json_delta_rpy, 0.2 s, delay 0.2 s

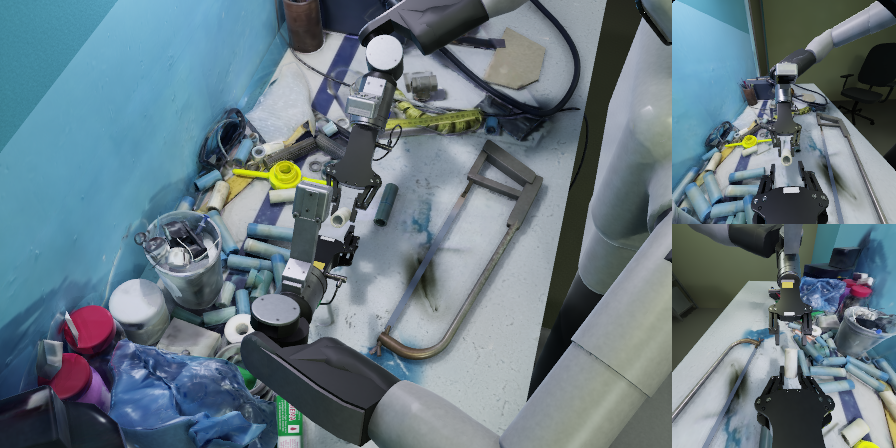R 421 30 111, -3 89 -46, 100 4 0, 22. L 420 89 139, 4 -91 -41, -100 -5 0, 43. Camera 193 732 1090, 19 -56 -81, -95 -32 0

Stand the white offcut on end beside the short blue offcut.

{"right": {"position": {"x": -0.4, "y": 0.0, "z": -0.1}, "grip": 0.17}, "left": {"position": {"x": 0.5, "y": -5.4, "z": -2.3}, "grip": 0.63}}
